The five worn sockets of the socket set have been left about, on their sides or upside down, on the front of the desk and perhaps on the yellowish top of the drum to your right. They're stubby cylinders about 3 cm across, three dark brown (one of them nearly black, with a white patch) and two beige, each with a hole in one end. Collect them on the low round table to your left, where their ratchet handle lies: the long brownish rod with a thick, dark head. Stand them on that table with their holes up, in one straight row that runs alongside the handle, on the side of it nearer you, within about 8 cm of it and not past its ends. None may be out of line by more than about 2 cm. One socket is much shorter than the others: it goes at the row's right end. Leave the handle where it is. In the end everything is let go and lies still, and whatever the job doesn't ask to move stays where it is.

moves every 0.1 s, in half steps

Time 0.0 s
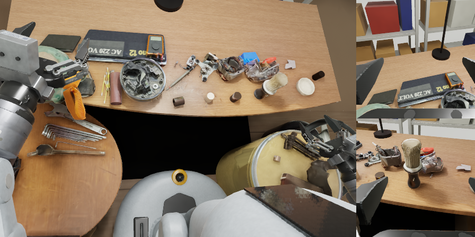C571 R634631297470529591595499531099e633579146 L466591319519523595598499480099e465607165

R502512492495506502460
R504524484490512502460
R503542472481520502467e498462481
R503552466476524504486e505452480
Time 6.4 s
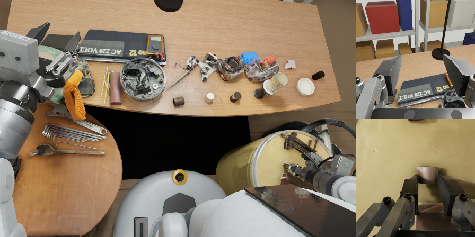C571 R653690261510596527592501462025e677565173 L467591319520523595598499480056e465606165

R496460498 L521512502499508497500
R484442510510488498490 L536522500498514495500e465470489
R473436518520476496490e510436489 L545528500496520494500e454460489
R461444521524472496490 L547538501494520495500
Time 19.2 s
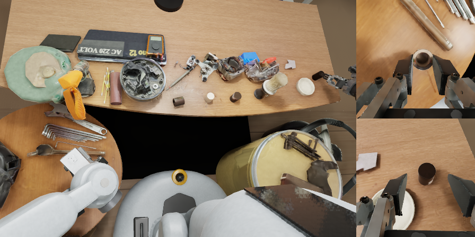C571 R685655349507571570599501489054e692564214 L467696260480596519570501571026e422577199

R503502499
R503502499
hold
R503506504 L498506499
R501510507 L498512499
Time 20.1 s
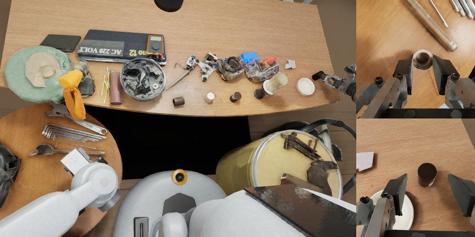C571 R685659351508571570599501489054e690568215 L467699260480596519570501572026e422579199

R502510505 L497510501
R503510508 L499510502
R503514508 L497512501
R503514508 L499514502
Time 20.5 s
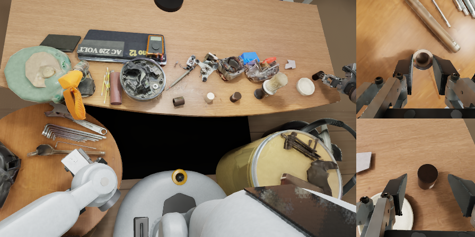C571 R686661352508571570599501489054e689571217 L466701260479596518570501572026e423580198

R504514506 L499514502
R504512506 L497512501
R503512508 L497512501
R501512507 L499512502
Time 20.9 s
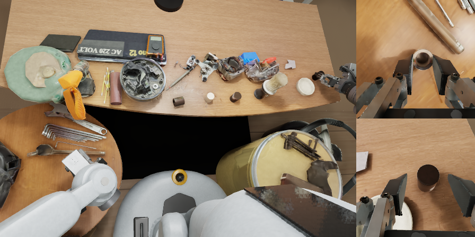C571 R686663354508571570599501489054e688574218 L466704260479596518570501572026e424581198

R503514508 L500514500
R503514508 L499514502
R502508505e499500511 L499508502
Re503492508 L499506502
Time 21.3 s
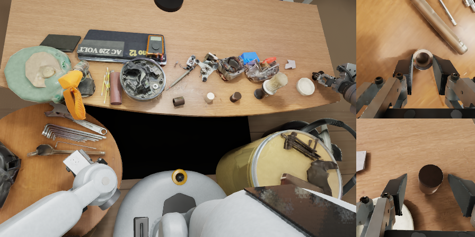C571 R686666355507571570599501489054e687576219 L466706260479596518570501572026e425583198

R504500500 L499508502
R504500500 L500508500
L499506502
L501504503
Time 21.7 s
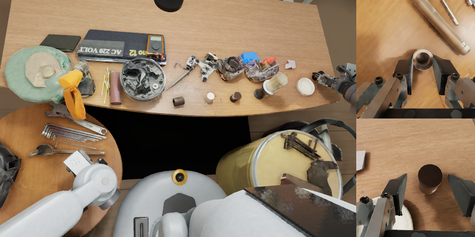C571 R686666355507571570599501489054e688575219 L466708259479596518570501572026e425584198

hold
L502502501
hold
L501502503
L499504502
hold
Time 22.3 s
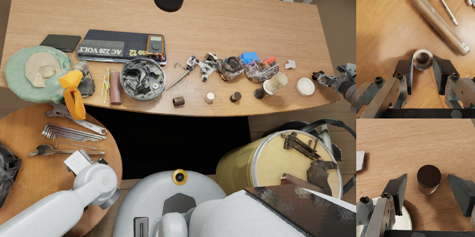C571 R686666355508571570599501489054e688575219 L466708260479596519570501571026e425584198

L500504500
hold
hold
Re504490506 L500502500
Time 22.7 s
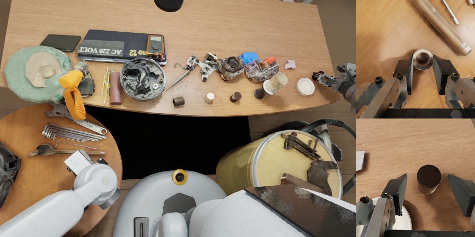C571 R686666355508571570599501488054e688575219 L466709260479596519570501571026e426585198

Re504490506 L500504500
L500504500
hold
L500502500
L502504501
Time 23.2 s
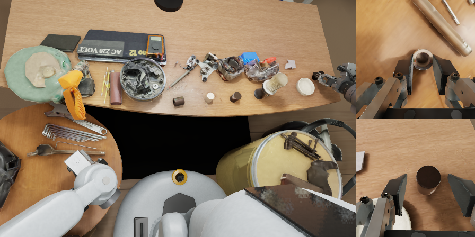C571 R686665355508571570599501489054e688574220 L466709260480596519570501571026e426585198

L500504500
hold
L500502500
L500504500
L498504499
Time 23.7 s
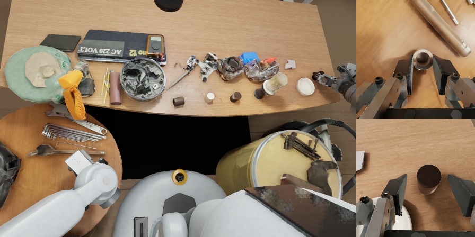C571 R686666355508571570599501489054e688574220 L466710260480596519570501571026e426585198

L500500500
hold
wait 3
R500500500500500500462 L500500500500500500530
R500500500500500500462 L500500500500500500530
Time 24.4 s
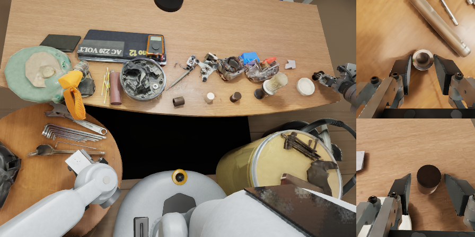C571 R686666355508571570599501489036e688574220 L466710260480596519570501571040e426585198

R500500500500500500473 L500500500500500500523
R500500500500500500490 L500500500500500500507
R500500500500500500489
R500500500500500500489
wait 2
R498480495 L501484498
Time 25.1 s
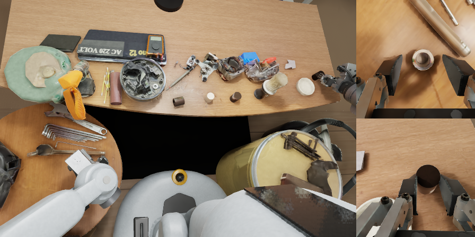C571 R686665355508571570599501488028e689572220 L466709260480596519570501571054e425584198

R497460492 L504468497
R477438484497504514490 L513446504506510496500
R458428472493510528490 L524436510513518491500
R450434471495510529490 L533436514516522490500
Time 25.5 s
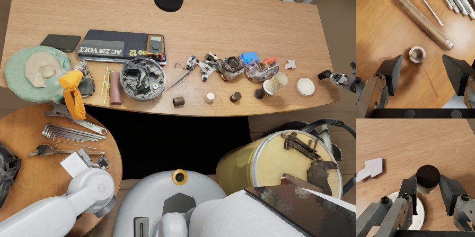C571 R682654350502574567597514482028e692561217 L468699261484595525576495565054e421576198

R445448471496508527490 L540440518516526490500
R442462464494508526490 L544444520516526490500
R444462465496508525490e492520449 L546448516516526490500
R442460469498508526490 L549450518516526490500
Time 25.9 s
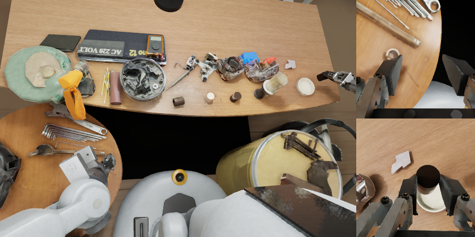C571 R671646343492576564591531474028e693557211 L477688266497592539586483548054e417565200

R443464467498508526490 L547452519514526489500
R439464470500508527490 L548454520514526489500
R438468467500508527490e489510459 L547454519515526492500
R438470467500506527490e493498465 L547454517513528491500
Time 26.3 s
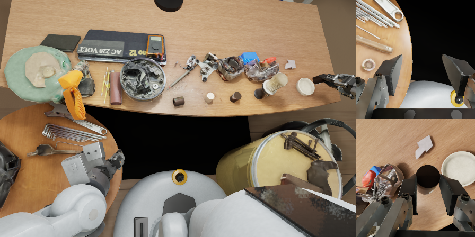C571 R659640336481575564582548468028e690563201 L486679270511587548592472529054e416557202

R441472466498506526490 L547456517512528490500
R439476465498506526490 L546456520513526491500
R436476466500506527490 L547452523515526492500
R436480466500506527490e490496466 L545452522513526491500
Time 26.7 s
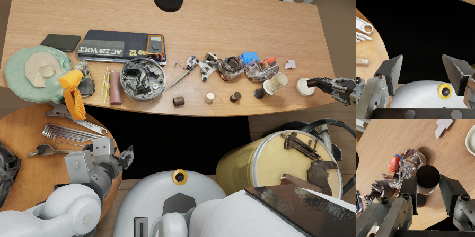C571 R647635329470571564569563463028e687566193 L496670274527581552593464508054e415551205

R436482468501504525490e493488470 L547454523513526491500
R434484467501502525490 L544456524513526493500
R432486471500504527490 L544456524513526493500
R431490472501504525490 L540458527513526491500
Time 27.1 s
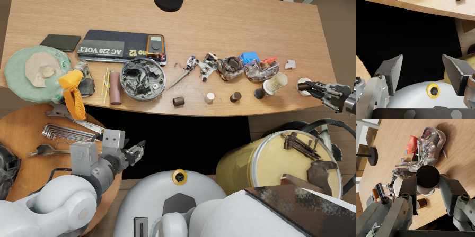C571 R634633323460564566555574461028e685565187 L505662278542574552590459486054e414547206

R428490473501502525490e494496481 L540460527512524490500
R426494474500502527490e497494487 L534464530510524494500
R427498477500502527490 L533466532512524495500
R425500481500502527490 L534466535513522493500
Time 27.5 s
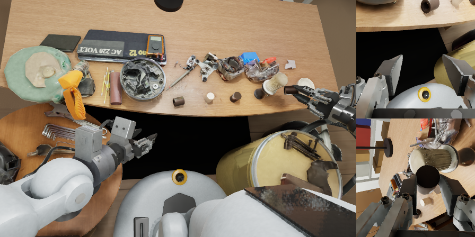C571 R620632319450555567539583460028e683566184 L513654284555568548583455468054e414549206

R425500485501500525490 L535468533511522492500
R423500489503500526490 L533468537511524492500
R424504491502500528490 L532470538511524492500
R425506494500500527490 L531472542513522493500
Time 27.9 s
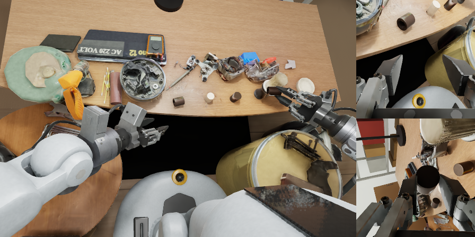C571 R605632317441544568523589461028e681572185 L521648290567561542573453450054e415557205

R430510497500500527490 L531472542511522492500e513568491
R429510498500498527490 L529472541511522492500e518576495
R428512500501498525490 L527474545511520492500
R428510502501498525490 L528476543511522492500
